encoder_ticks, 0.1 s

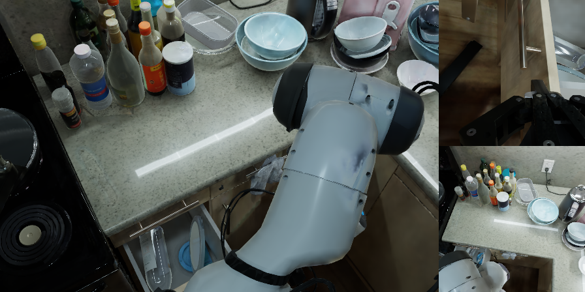R joints -21 62 0 -127 71 141 -40, 277 -16 -142, -10 66 -75, 82 48 31, 1. Camera -118 73 1030, 55 0 -83, 1 -100 0
1811,2752,2045,606,2853,3658,1588,1

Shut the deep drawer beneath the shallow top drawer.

1811,2773,2053,620,2864,3667,1581,0
